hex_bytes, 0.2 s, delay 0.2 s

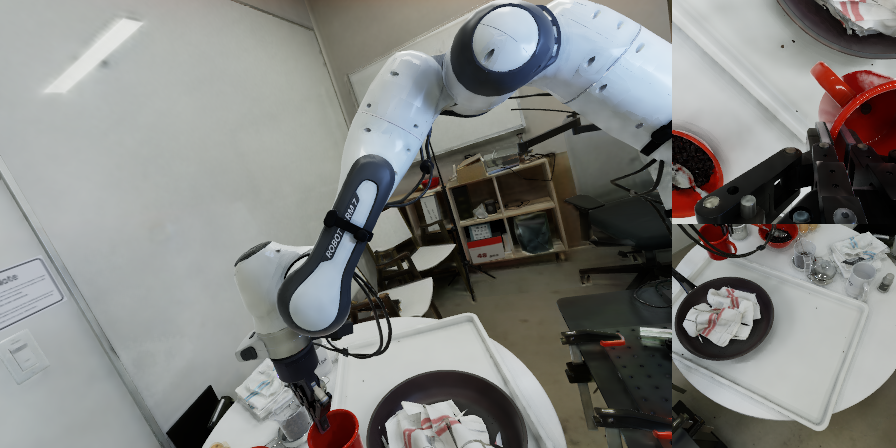R -192 448 494, -2 100 -4, 62 -2 -78, 9. Camera 649, -8 21 97, 94 34 0

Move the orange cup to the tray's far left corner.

7E88069357FB7F57FBFFF
